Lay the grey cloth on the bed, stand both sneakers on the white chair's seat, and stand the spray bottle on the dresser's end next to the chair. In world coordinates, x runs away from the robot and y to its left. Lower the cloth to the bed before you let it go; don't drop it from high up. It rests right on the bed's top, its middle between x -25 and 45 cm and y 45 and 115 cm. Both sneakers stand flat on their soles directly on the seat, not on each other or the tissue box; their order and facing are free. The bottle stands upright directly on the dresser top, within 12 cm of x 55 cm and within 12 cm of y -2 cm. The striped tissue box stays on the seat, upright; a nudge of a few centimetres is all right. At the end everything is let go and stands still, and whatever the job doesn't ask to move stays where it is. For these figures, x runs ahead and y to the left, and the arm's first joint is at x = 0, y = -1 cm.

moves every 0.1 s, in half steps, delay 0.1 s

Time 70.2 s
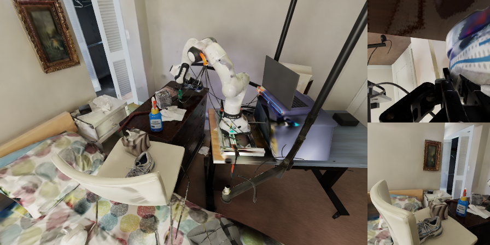C538 R539703653576563517491483598009e533587558

R414466463499490518491
R414458457502492518491
R419450454502494518491
R429438441502496516491
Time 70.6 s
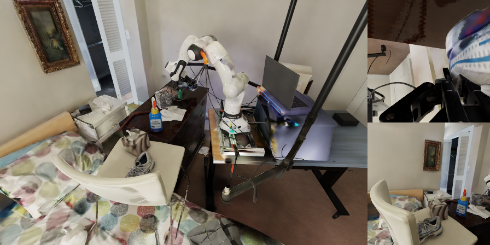C538 R524697647569569520489482598009e533581552

R436428428505496513491
R442418412506498511491e523428429
R446412402506500511491e532424423
R455406391505494510491
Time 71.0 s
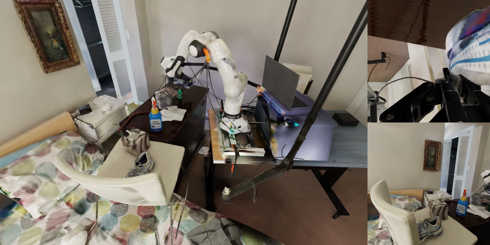C538 R512685638565572523488480597009e535573544

R460402385505490510491
R467398378506482508491
R472392375504478507491
R475390372506474505491
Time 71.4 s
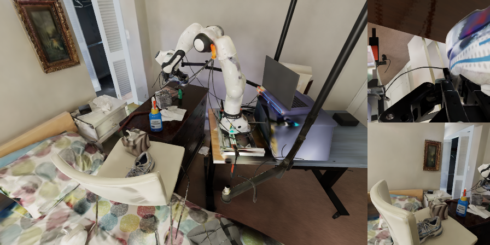C538 R503668618560574529480479596009e544561531

R475390369504472507491
R476394365504470507491
R478398363506468505491
R482404359501460501491
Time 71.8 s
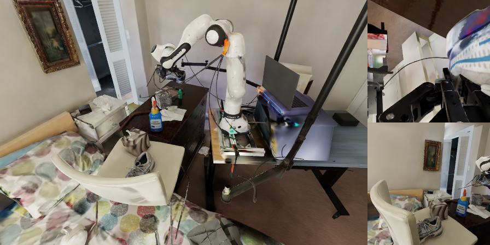C538 R498653599555576535468480593009e556553523

R483410355498454496491
R486418352494448492491
R486422352493444487491
R487428353492442485491
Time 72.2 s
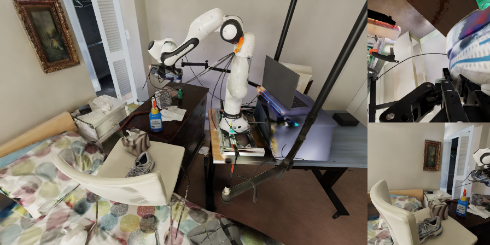C538 R494639572548575545444487582009e570548516

R486430352494442483491
R486440349494444483491
R484448345495444482491
R486462341495444482491
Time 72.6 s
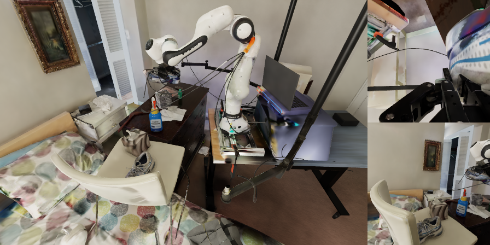C538 R492629550542573554425495565009e577546512

R486474338497444480491
R486486335498444479491
R487496333498446479491
R485506332501448479491
